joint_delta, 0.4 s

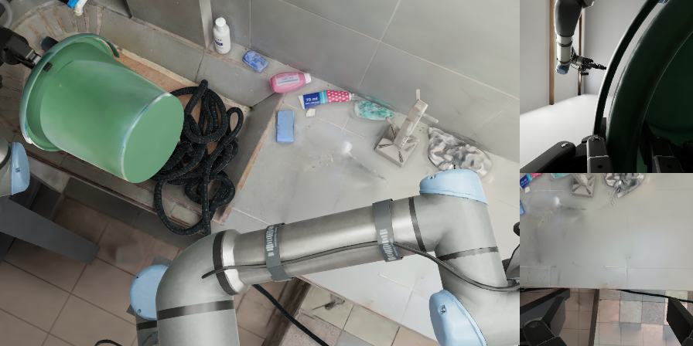R joints -146 -105 -51 -109 104 -56, 269 -820 595, 25 6 -97, 0 -100 -6, 87. L joints -52 -109 -118 -151 48 -79, 342 161 347, -14 -96 23, -4 -22 -97, 28. Camera 23 -497 1535, 24 9 -97, 42 -91 2

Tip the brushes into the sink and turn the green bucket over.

L398657497455395436473
